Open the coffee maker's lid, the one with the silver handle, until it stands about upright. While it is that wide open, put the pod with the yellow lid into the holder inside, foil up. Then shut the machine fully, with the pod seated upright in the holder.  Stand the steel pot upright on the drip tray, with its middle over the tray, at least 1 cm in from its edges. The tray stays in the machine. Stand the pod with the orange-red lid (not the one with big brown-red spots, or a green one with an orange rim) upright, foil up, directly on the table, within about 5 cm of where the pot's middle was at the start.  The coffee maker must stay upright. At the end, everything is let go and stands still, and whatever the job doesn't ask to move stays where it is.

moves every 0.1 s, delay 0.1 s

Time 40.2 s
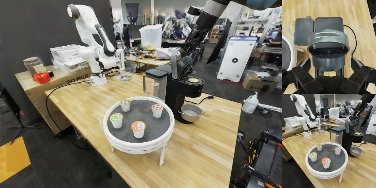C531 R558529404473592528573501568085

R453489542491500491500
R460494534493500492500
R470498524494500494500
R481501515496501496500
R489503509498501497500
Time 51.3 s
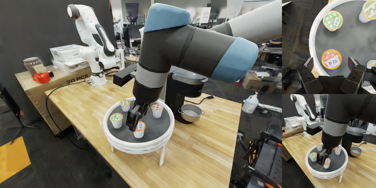C531 R494570320477597512545500589073

R499530503
R500522502
R502514502
R502508501
R502506501
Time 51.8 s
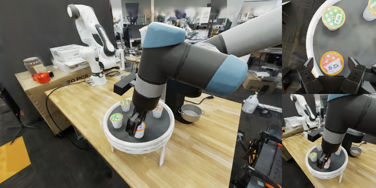C531 R493576321476596512545500589073

R502504501
R502503501
R502502501
R501501501
hold
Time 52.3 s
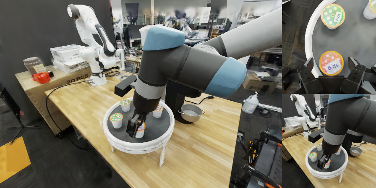C531 R493578321477597512545500589073

hold
hold
hold
R500499500500500500460
R500499500500500500460
R500499500500500500460
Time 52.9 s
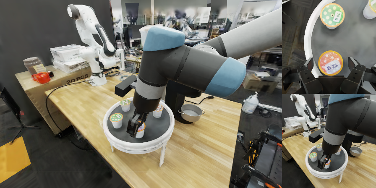C531 R493578321477597512545500589073

hold
R500499500500500500460
R500499500500500500460
R500499500500500500460
R500499500500500500460
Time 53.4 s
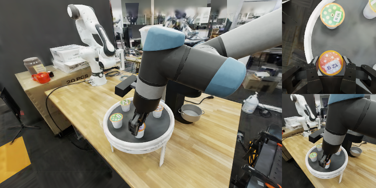C531 R493578321477597511545500589047

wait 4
R500493500
R500487500
R500482500
R499477500
R499476500
R499475500
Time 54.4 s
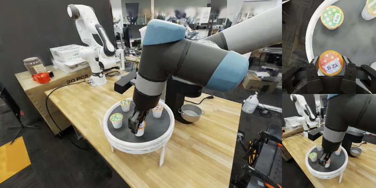C531 R494575321478597511545500589047

R499474500
R499473500
R499473500
R499473500
R500479500
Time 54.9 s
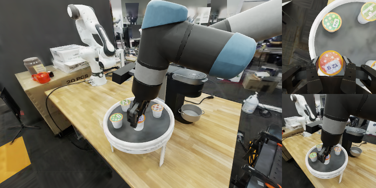C531 R493567321478597511545500589047

R500485500
R500491500
R500494500
R499496500
R499497500
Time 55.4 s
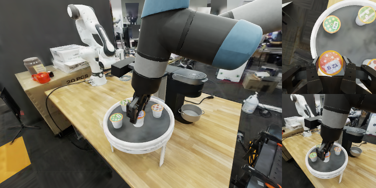C531 R494564321477597511545500589047

hold
hold
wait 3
R508500499
R530500495500498500490
R560502490500496500490
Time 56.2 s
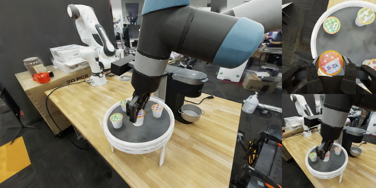C531 R494563321477597512545500589047

R589506484500494499490
R608512478500492499490
R611517475500492499490
R594519477499494499490
R566516483499496500490
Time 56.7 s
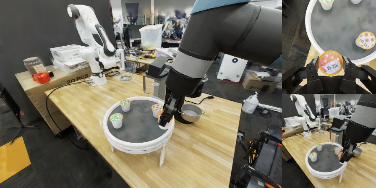C531 R518564316476597510539500592047

R541512489
R522508494
R511506497
R506504499
R503504499
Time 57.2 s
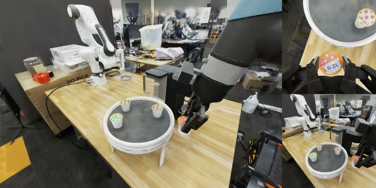C531 R531566313476597509537500593047

R502503500
R501502500
hold
hold
hold
